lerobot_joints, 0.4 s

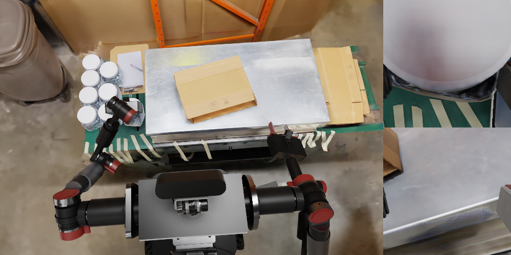R joints 52 -78 -62 -140 39 41 8, 310 -402 209, 92 1 -39, -13 -94 -32, 70. L joints -119 -94 128 -111 -6 125 -41, 453 264 148, 26 1 -97, 0 -100 -1, 68. Camera -6 -3 1303, 29 -2 -96, -7 -100 0
{"right_j1.pos": 52.2, "right_j2.pos": -78.5, "right_j3.pos": -61.9, "right_j4.pos": -140.1, "right_j5.pos": 39.2, "right_j6.pos": 41.2, "right_j7.pos": 7.6, "right_grip.pos": 100, "left_j1.pos": -119.4, "left_j2.pos": -94.0, "left_j3.pos": 127.8, "left_j4.pos": -111.0, "left_j5.pos": -6.3, "left_j6.pos": 124.7, "left_j7.pos": -40.8, "left_grip.pos": 97}

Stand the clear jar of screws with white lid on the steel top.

{"right_j1.pos": 52.2, "right_j2.pos": -78.5, "right_j3.pos": -61.9, "right_j4.pos": -140.1, "right_j5.pos": 39.2, "right_j6.pos": 41.2, "right_j7.pos": 7.6, "right_grip.pos": 100, "left_j1.pos": -122.1, "left_j2.pos": -95.0, "left_j3.pos": 127.0, "left_j4.pos": -111.5, "left_j5.pos": -7.3, "left_j6.pos": 127.9, "left_j7.pos": -40.9, "left_grip.pos": 71}
